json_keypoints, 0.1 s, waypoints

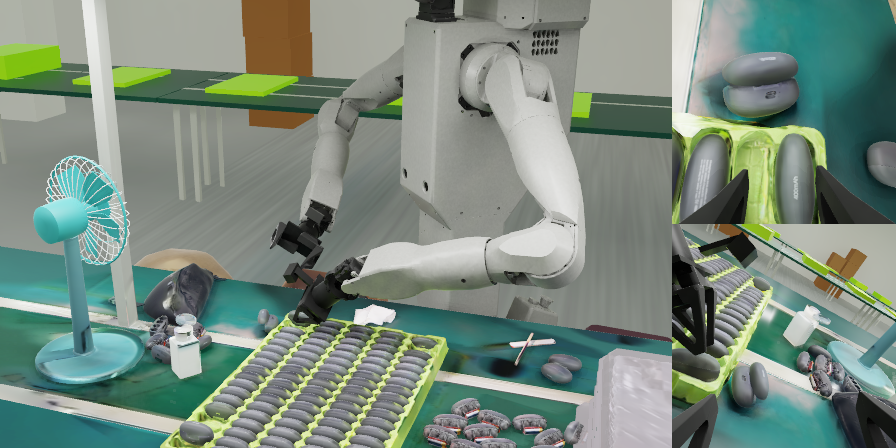R 454 -60 140, 63 78 -8, 71 -52 48, 87. L 472 97 57, 39 -64 -66, -62 -72 33, 41. Camera 964 1699 890, -32 -88 -34, -94 34 0
{"right": {"points": [378.7, -153.0, 149.2, 416.2, -32.0, 114.5, 491.7, -88.0, 165.3]}, "left": {"points": [424.4, 174.4, 135.9, 453.0, 75.6, 67.0, 490.5, 119.2, 47.0]}}

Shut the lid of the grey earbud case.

{"right": {"points": [379.0, -153.5, 149.5, 415.8, -32.1, 114.2, 492.2, -88.4, 166.3]}, "left": {"points": [422.1, 168.6, 127.9, 449.5, 69.6, 58.5, 487.7, 113.8, 38.1]}}
